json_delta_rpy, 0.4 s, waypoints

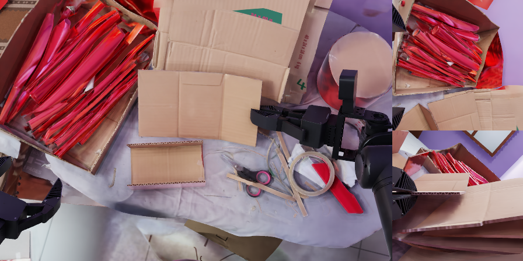R 429 -64 69, 14 95 -27, 65 -29 -70, 3. L 261 329 161, 78 -24 -58, -28 -96 1, 94. Camera 152 27 1177, 20 2 -98, 12 -99 0

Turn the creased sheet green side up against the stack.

{"right": {"position": {"x": 0.1, "y": 1.1, "z": 27.6}, "rotation": {"roll": 2.9, "pitch": 5.9, "yaw": -1.3}, "grip": 0.00}, "left": {"position": {"x": 0.3, "y": 0.3, "z": 0.2}, "rotation": {"roll": 0.0, "pitch": 0.0, "yaw": 0.1}}}
